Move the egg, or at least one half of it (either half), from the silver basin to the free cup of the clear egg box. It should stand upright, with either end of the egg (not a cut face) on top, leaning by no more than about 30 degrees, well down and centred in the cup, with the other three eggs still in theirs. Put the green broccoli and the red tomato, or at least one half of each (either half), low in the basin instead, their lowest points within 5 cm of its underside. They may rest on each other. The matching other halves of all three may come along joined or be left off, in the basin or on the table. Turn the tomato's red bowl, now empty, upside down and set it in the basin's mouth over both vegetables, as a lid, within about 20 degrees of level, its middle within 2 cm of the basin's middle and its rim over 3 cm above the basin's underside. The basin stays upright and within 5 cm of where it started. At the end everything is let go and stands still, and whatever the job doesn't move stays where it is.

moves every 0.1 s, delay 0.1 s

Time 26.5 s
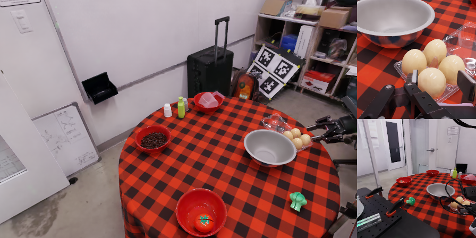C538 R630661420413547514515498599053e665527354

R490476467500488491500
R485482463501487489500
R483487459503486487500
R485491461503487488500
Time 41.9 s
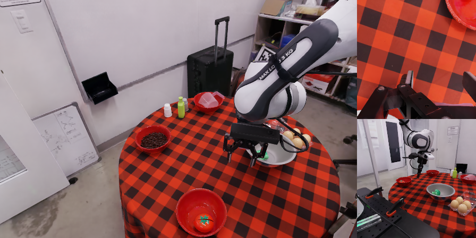C538 R545648370489597477404495526066e604499323

R479495472507495498500
R478495471508494498500
R474496468508493498500
R480496474507495499500
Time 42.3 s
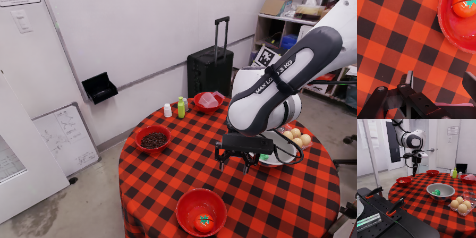C538 R537648362493598481402496518066e600498319

R479496472507495499500
R478497472508494499500
R474498469508493499500
R480498476507495499500
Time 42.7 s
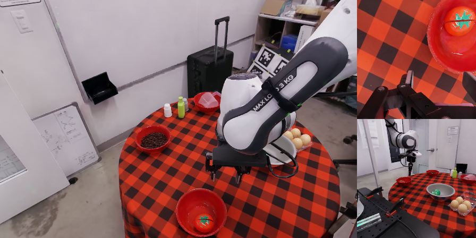C538 R529647353495599485401497510066e597498314

R478500475508494499500
R477501477508493499500
R475503477508493499500
R476504479507494499500
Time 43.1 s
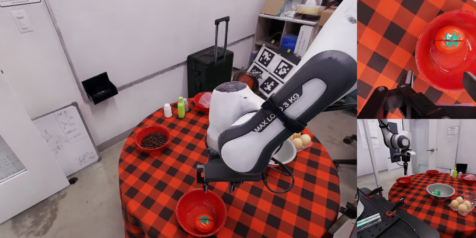C538 R523647344498599489400498501066e594498309

R478508484507494499500
R481511489507495500500
R484513493506496500500
R486513495506497500500
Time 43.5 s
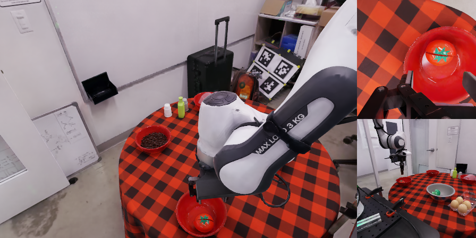C538 R518647338500600493400499494066e591499305

R487512497505498500500
R487510498505498501500
R487509498505499501500
R488509498505499501500
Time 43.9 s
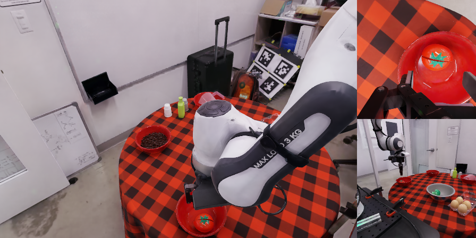C538 R516650335501600496400500490066e588501304

R488509497504499501500
R490507498504499501500
R492506500503500501500
R493504502503500501500
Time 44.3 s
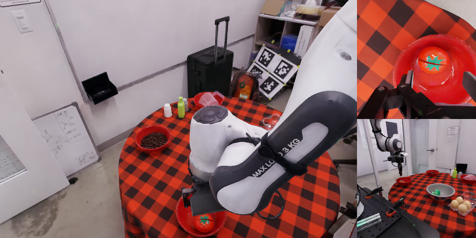C538 R514652334501600497401501488066e586502303

R494503503503501501500
R494503503503501501500
R495503502503501501500
R495503501
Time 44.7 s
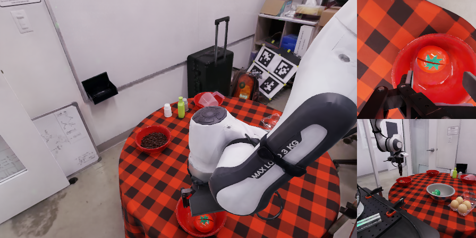C538 R513652334501600498401501488066e586503303

R497503500
R498502500
hold
hold
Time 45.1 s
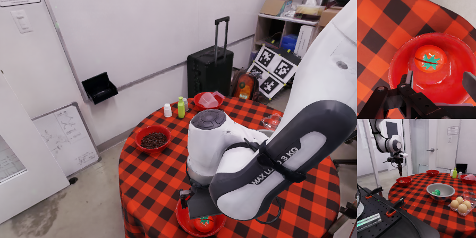C538 R512653334500600500401500488066e585504302

hold
hold
hold
hold
R501512499500495500511
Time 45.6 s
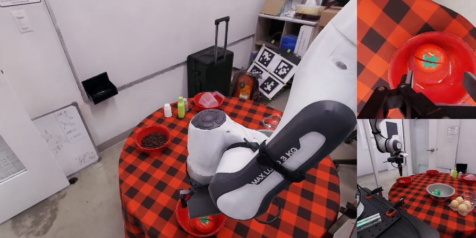C538 R512653334500600500401500489066e584504302

R502526499500490500511
R502536499499486500508
R502539499499486500500
R500536500499487500500
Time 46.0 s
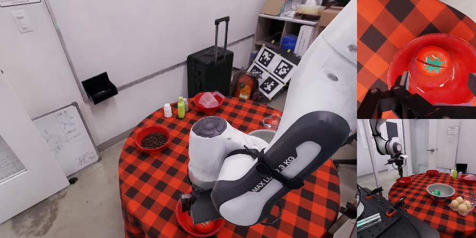C538 R513657334501600501401501483077e583506303

R497524501499490501500
R496518500498493501500
R496514500498495501500
R497513500498497501500
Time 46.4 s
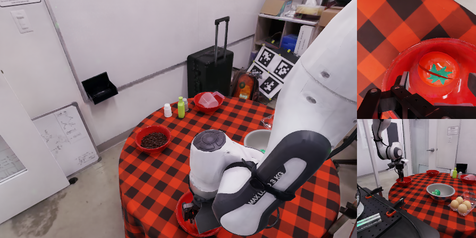C538 R514667334501600502403502474077e578512305

R497512500498497501500
R497512499498497501500
R497512499498497501500
R498512499498498501500
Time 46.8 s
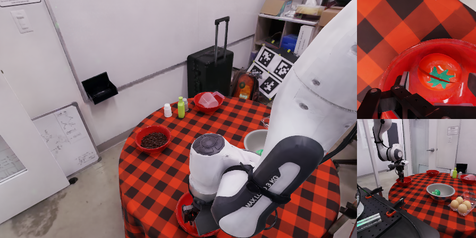C538 R513670334501600501404502473077e577514306

R498511499498498501500
R498508499
R498505499498498501500
R498502499498498501500
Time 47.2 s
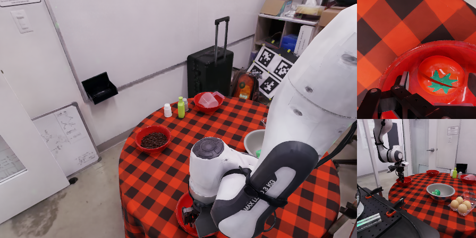C538 R513672334501600501404502473077e576516306

R498501499498498501500
R498500499
hold
hold
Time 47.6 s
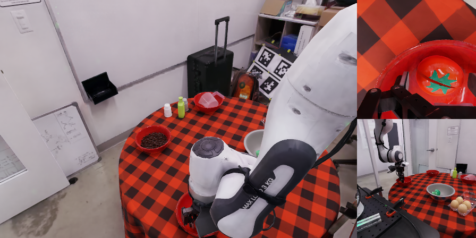C538 R513673334501600500404501472077e576517307

hold
hold
hold
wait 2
R500500500500500500460
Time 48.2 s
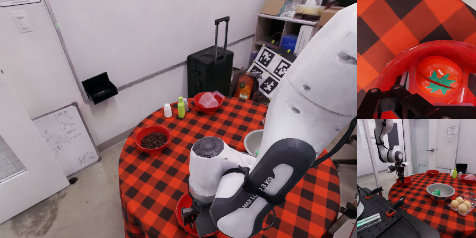C538 R513673334500600500404500471077e576517308

R500501500500500500460
R500501500500500500460
R500501500500500500460
R501502501500500500460
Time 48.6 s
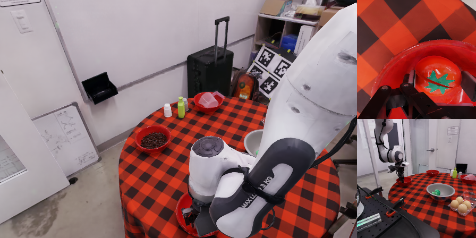C538 R513673334500600500404500471060e576517308

R501502501501500500460
R501490501501500500460
R501478501
R515463512501494500490
R528448523500489500490
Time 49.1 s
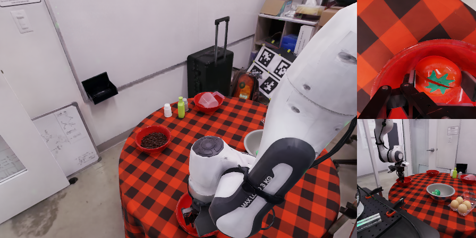C538 R512672335500600500404500471059e577516308

R541446529500487499490
R549449531500487498490
R551456527500487498490
R541467516500490498490
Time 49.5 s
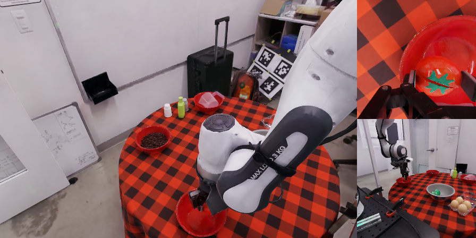C538 R519661344498600500408499461059e584508310

R540471513499490498490
R540473514499490498490
R543472519500489498490
R537475516500491498490
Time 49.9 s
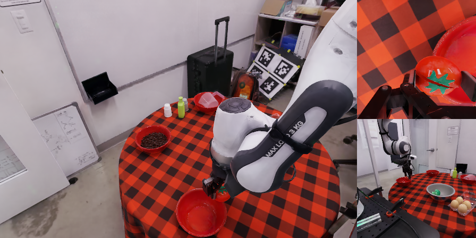C538 R528656351498600500412499452059e591502313

R538475518500491498490
R539475518500491498490
R542475521500490498490
R536478516500491498490
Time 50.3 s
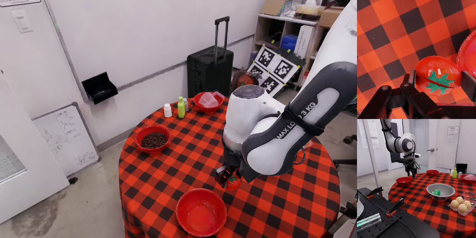C538 R536653357499600500416499446059e596499315

R538479517500491498490
R539480518500490498490
R543480521500489498490
R536482517500491499490
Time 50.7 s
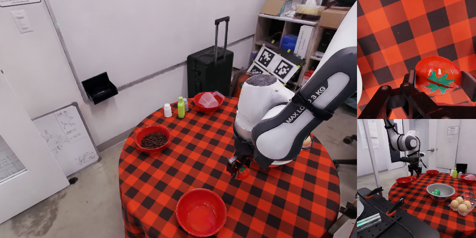C538 R546649366499600500421499439059e602496318

R537483518500491499490
R538485519500491499490
R542485522500490498490
R535486517500492498490
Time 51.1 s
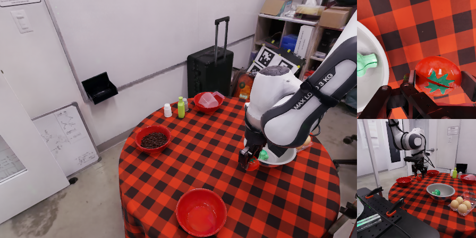C538 R554648373499600500425499433059e607495320

R536488517500491498490
R537490518500490498490
R541492521500489498490
R534492517500491498490
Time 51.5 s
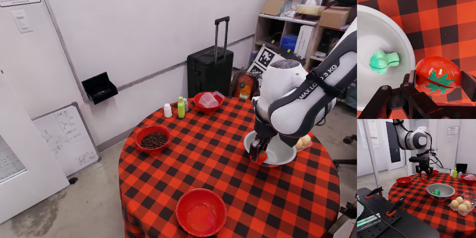C538 R564647380499600500431499428059e611495322

R535496518500491499490
R535500519500490499490
R537504523499489499490
R530505519500491499490
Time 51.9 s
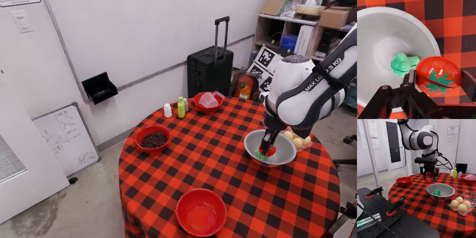C538 R575648388499600500438500421059e616495326

R528513520500491499490
R525519521500490499490
R526525525501488499490
R520521522501490499490
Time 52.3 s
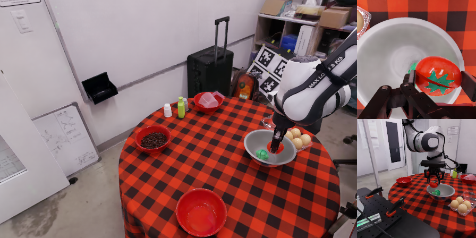C538 R584651393499600499445499416059e618497330

R516525519501491499490
R511525516501492500490
R508525514501492500490
R507523512501493500490
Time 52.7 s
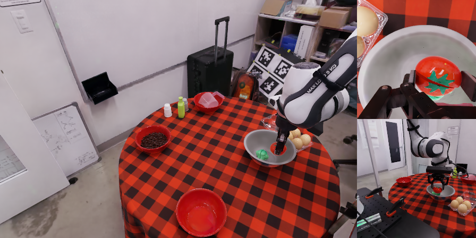C538 R590659398500600499452499412059e619502337

R506519511501494500490
R503515509501496500490
R501512507501497500490
R500509506
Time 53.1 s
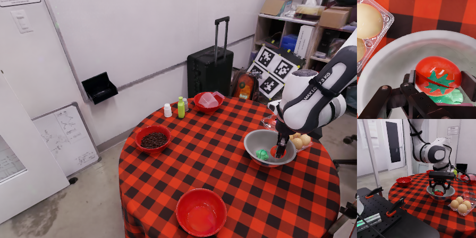C538 R592665399500600499456499410059e619507341

R500508505
R500508504
R500508504
R500506504
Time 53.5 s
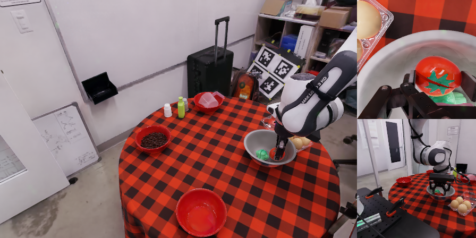C538 R592668400500600499456499410059e618509343

R500503504
R501500504
R501498504
R501497504
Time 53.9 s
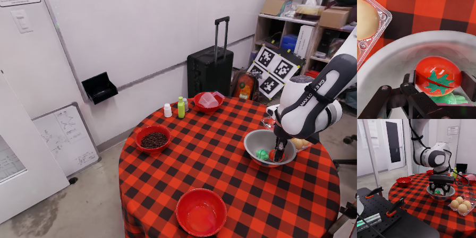C538 R592670400500600499456499410059e618511344

R501497503
R501497502
R500498500
R499498499
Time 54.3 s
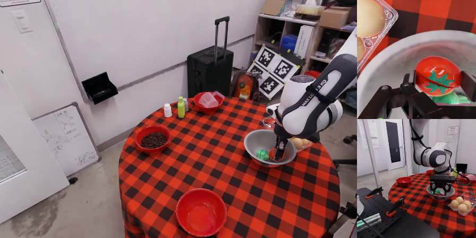C538 R592670401500600500458500409059e618511345

R499498499
R499498499
R500498499
hold
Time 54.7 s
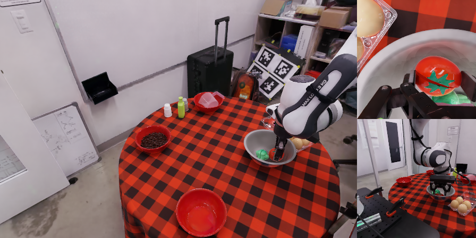C538 R592670401500600500458500409059e619511345

hold
hold
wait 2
R500498499500500500514
R501498499500500500512
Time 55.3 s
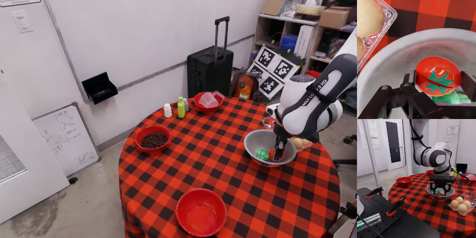C538 R592670401500600500457500410059e619511345

R501499498500500500512
R501499498500500500506
R501488498
R501477498
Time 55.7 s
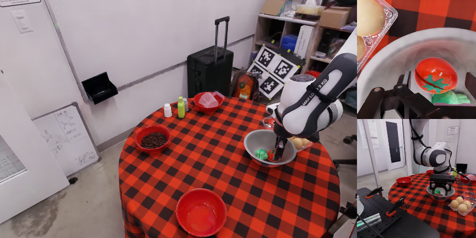C538 R592670401500600500457500410071e619511344

R499467497499501499500
R498462495497501499500
R488467485490506497500
R477473477485510495500
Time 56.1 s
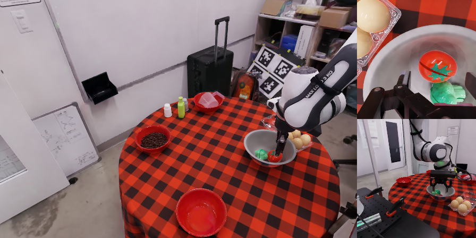C538 R591662401501600499457500410071e620506341

R467481471481512495500
R458487471481513495500
R462493477484511496500
R461495477484511496500
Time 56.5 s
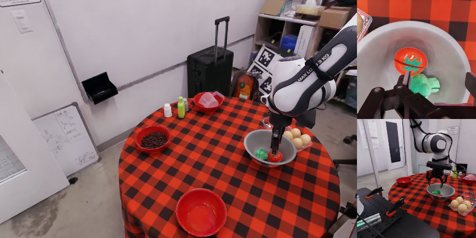C538 R584654393505598483447488416071e619502337

R459498476484511496500
R460501478485511496500
R456503478484511496500
R454504476483511496500
